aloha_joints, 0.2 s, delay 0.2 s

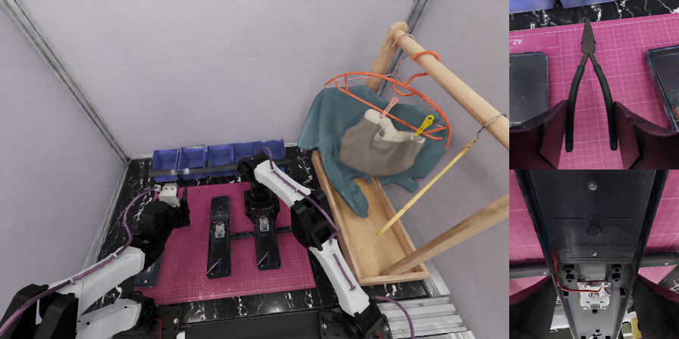R joints 37 146 133 -87 0 30, 326 -39 51, -14 -9 -99, 12 -99 8, 74. L joints -13 69 22 18 -11 -6, 330 266 95, 88 1 -47, 1 -100 -1, 51. Camera -45 -30 817, 62 3 -78, 3 -100 -2
[-0.219, 1.209, 0.383, 0.322, -0.197, -0.100, 0.59, 0.639, 2.553, 2.325, -1.519, -0.004, 0.527, 0.86]

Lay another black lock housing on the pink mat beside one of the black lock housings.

[-0.219, 1.211, 0.383, 0.322, -0.197, -0.100, 0.12, 0.640, 2.551, 2.327, -1.516, -0.001, 0.529, 1.00]
